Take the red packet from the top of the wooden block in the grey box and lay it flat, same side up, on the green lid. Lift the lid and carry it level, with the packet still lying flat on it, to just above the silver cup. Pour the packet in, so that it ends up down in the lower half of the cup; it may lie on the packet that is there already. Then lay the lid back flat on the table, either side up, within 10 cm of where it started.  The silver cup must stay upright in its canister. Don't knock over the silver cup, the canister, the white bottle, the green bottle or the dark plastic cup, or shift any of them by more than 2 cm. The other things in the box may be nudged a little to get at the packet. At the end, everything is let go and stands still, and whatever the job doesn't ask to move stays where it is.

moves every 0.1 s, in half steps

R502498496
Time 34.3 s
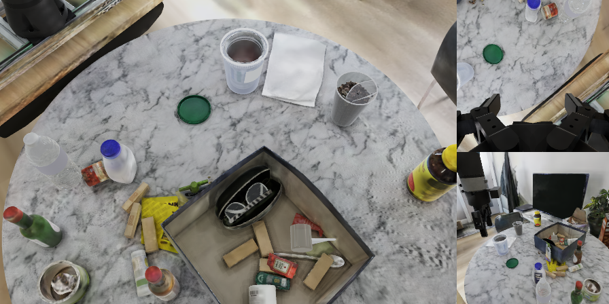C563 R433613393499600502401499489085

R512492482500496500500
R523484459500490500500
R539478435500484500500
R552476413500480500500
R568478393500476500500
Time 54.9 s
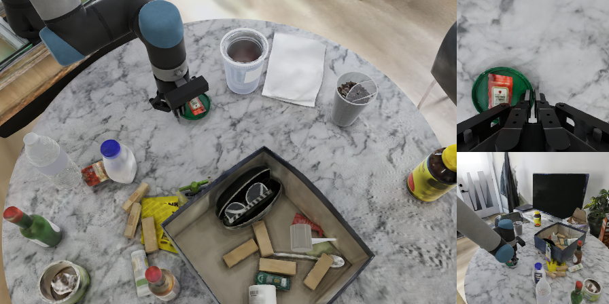C563 R467697383500600500417500444004

R540398501
R550354509
R546338519
R535348525
R520394522
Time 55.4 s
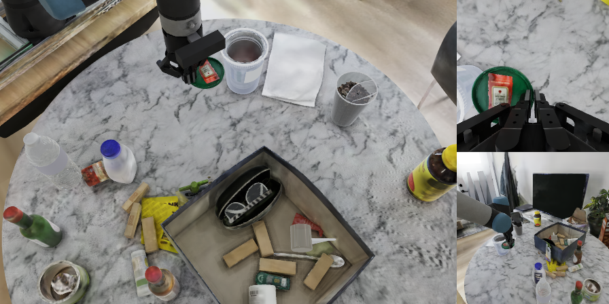C563 R476665386500600500417500444004

R508450512
R504488502
hold
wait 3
R508502510
R516502518
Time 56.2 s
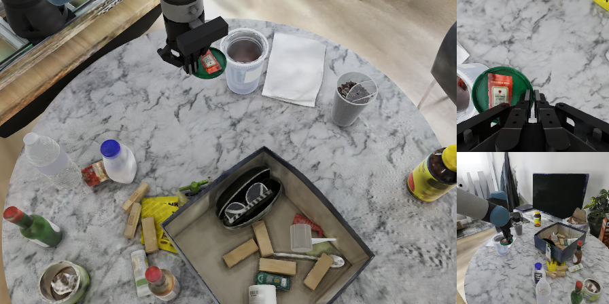C563 R477661388500600500417500444004

R523502526
R523502524
R523504524
R525504523
R520502520
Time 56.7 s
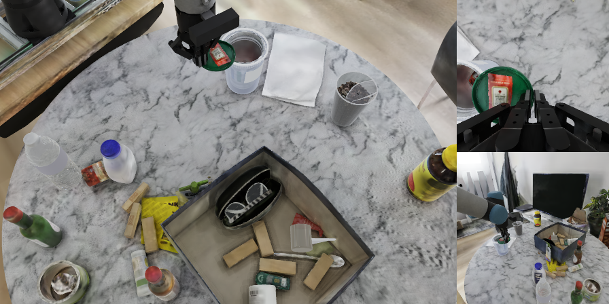C563 R482661393500600500417500444004

R520502520
R520502520
R523502524
R523502524
R523502524
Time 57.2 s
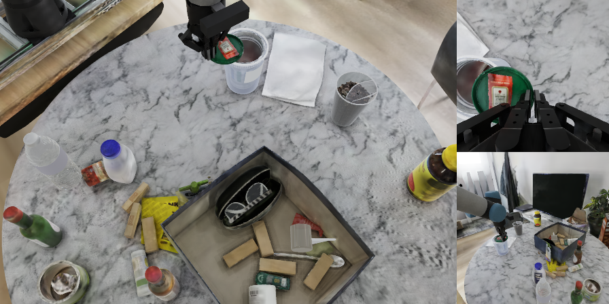C563 R487661397500600500417500444004

R525504523
R520502520
R510498512492500514496
R502490502483500526496
R498486498475500537496
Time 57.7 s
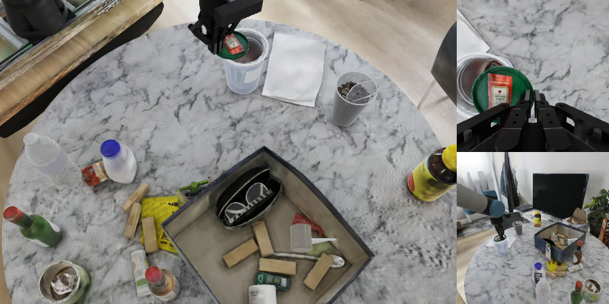C563 R490660401490599494418488445004

R498486498475500539496
R498486498475500539496
R500486498475500539496
R500486500475500537496
R504484502475500539496
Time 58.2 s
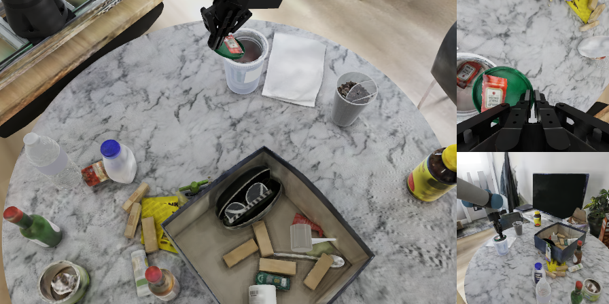C563 R489657401461589474426453451004

R508484504475500539496
R512482506475500539496
R516484510475500537496
R518482512475500537496
R516488510481500530496
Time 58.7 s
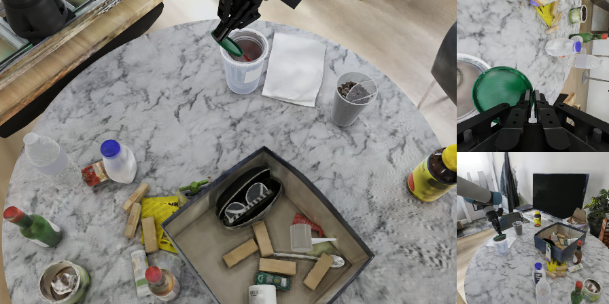C563 R492653403438567459444426463004

R512492508486500522496
R508496506490500514496
R508496506490500512496
R508498504492500510496
R508498504494500510496
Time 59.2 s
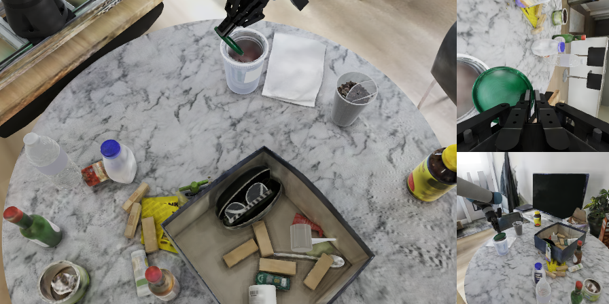C563 R494651404431556454453417469004

R506500502496500508496
R504500502496500508496
R504500502496500508496
R504500502494498508496
R506500502494498506496
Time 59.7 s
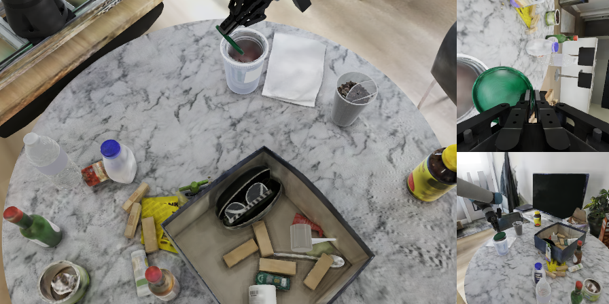C563 R495650404428550452458413472004

R504500502496500506496
R506500504496500506496
R504500504496500508496
R504502502496500506496
R504500502496500506496
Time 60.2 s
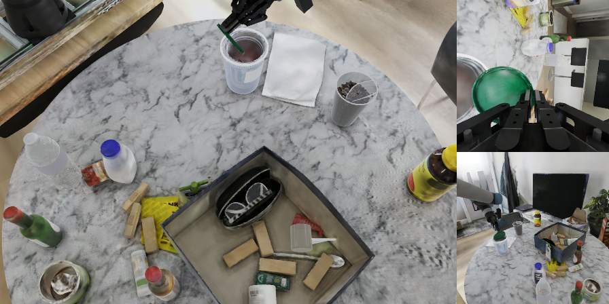C563 R496650405426545451462411475004

R506502502496500506496
R506500502496500508496
R504502502496500508496
hold
hold
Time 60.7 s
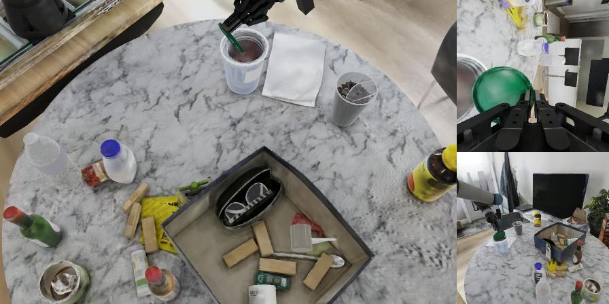C563 R497649406424541450466409477004

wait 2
R498500498502502498496
R488500492506504494496
R474498483514510488496
R459496475522514480496
R453492471529516471496
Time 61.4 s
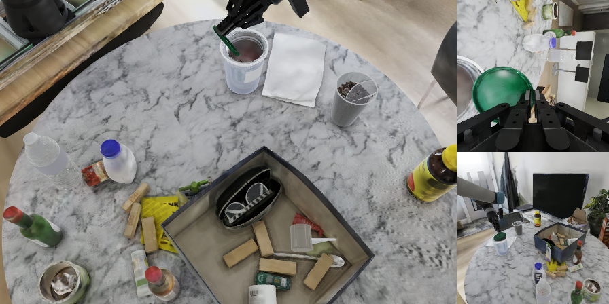C563 R492650403425552459457414471004

R449492469531514465496
R449490467533510459496
R451490467531506455496
R457488469529502451496
R463486471525498451496
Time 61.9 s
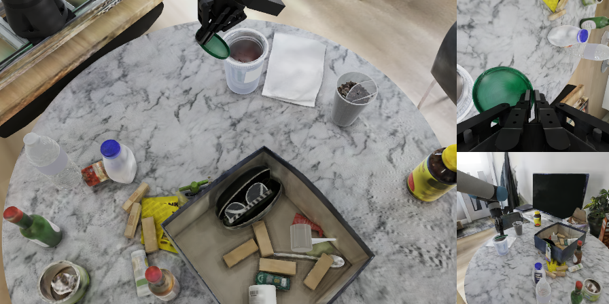C563 R482648396446581479431443456004

R469484473519494452496
R473482475513492456496
R480482478507490464496
R484484484503492472496
R490490490502494482496
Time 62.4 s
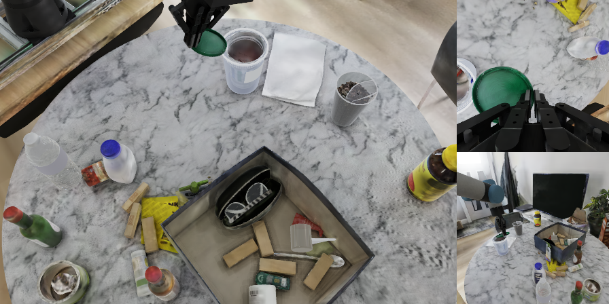C563 R478645391473595484421469447004

R492496496502498492496
R496498498
hold
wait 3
R500510498
R500538490504500496496
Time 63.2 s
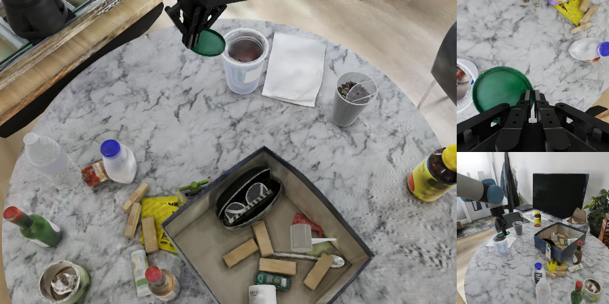C563 R478645390476596484421471447004

R498578480508502492496
R493616470512502488496
R485640468514502486496
R477652470514500484496
R469652477514500482496
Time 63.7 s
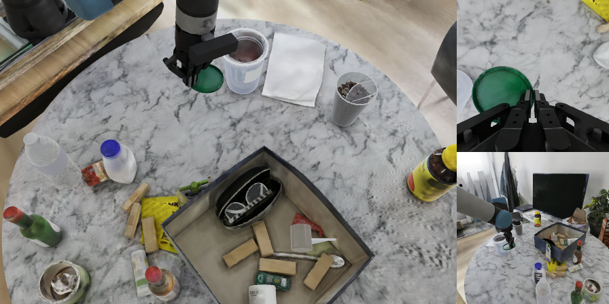C563 R475672384486599493418485445004

R464644485512500482496
R460626493512500482496
R462604499510500484496
R468576503506498488496
R478548504504498492496
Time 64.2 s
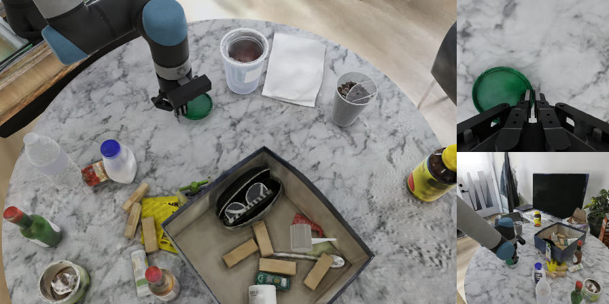C563 R468696382499600500417499444004

R490522504
R496508502
R498504502
R498504502
R500504502
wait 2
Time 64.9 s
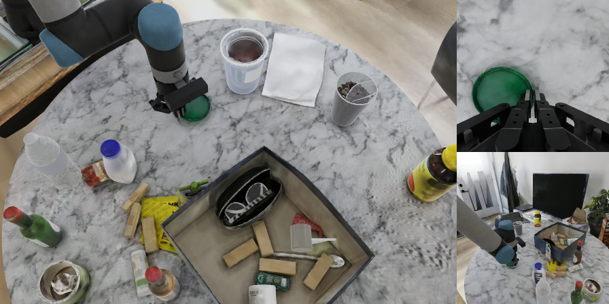C563 R467698383500600501417500444004

hold
R500506500
R500512500
R500516500
R500514502
R500510502
R500508502
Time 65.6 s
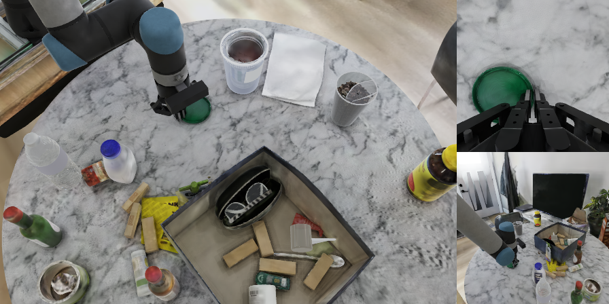C563 R467701383500600500417500444004

R498504502500500500514
R500502500500502500514
R500500500500500500514
hold
R500492500
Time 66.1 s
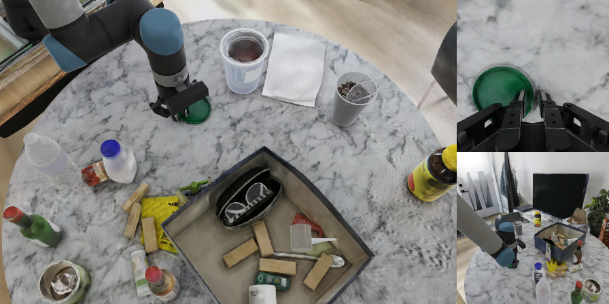C563 R467701383500600501417500444018

R500484500
R500478500500500500512
R500476500500500500512
R500470498500500500540
R502466498498500500540
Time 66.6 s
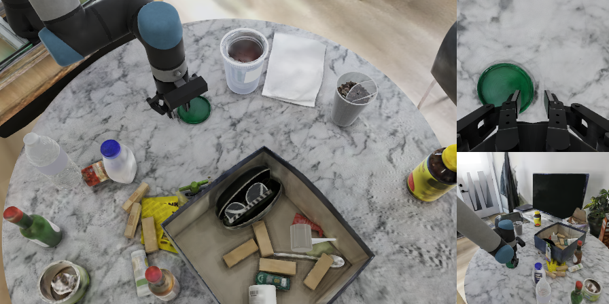C563 R466696383500600501417500444038

R502462496498500500540
R502462498498502500540
R502464496500502500530
R502476496500500500518
R504488496500500500506
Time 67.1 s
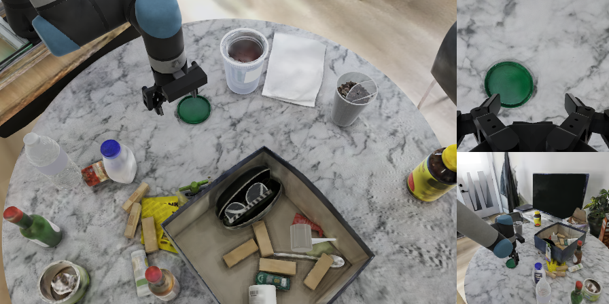C563 R466690383499600501417500444085

R502496498
R502496496
R502496498
R502496498
hold
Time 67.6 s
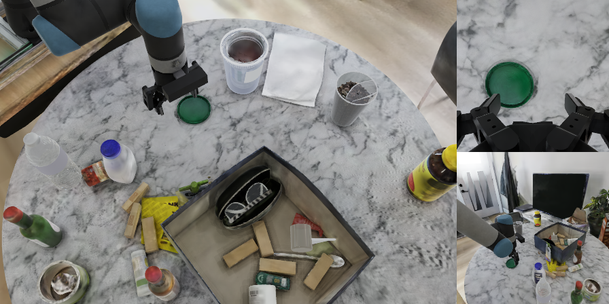C563 R467690383499600501417500445085

hold
hold
hold
hold
hold
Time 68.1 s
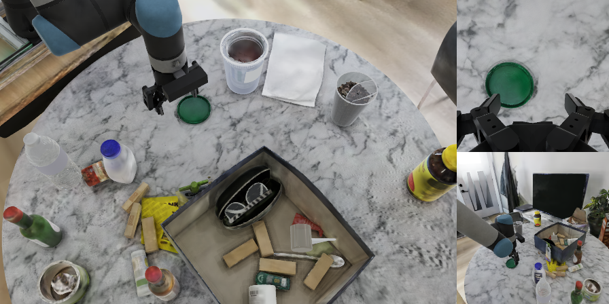C563 R467690383499600501417500445085

hold
hold
hold
hold
hold
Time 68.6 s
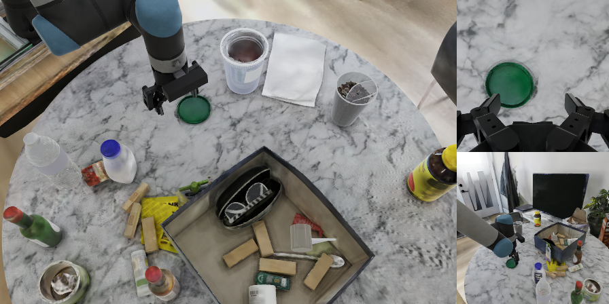C563 R467690383499600501417500445085

done
